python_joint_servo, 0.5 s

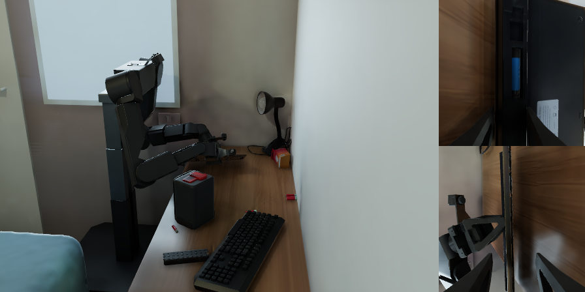R joints -18 24 38 -103 -91 -25 56, 357 -7 76, 7 86 -50, 9 -51 -86, 44. L joints -9 -2 -2 111 51 20 -60, 351 109 29, 57 -59 -58, 15 -62 77, 32. Camera 562 -1829 799, -10 93 -34, 99 10 0
right.servo_j([-0.318, 0.414, 0.669, -1.789, -1.583, -0.435, 0.984])
right.gripper.move(0.044)
left.servo_j([-0.154, -0.037, -0.039, 1.931, 0.898, 0.348, -1.054])
left.gripper.move(0.032)

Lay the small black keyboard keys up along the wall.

right.servo_j([-0.329, 0.356, 0.714, -1.733, -1.546, -0.412, 0.958])
right.gripper.move(0.045)
left.servo_j([-0.154, -0.045, -0.039, 1.931, 0.902, 0.346, -1.054])
left.gripper.move(0.000)
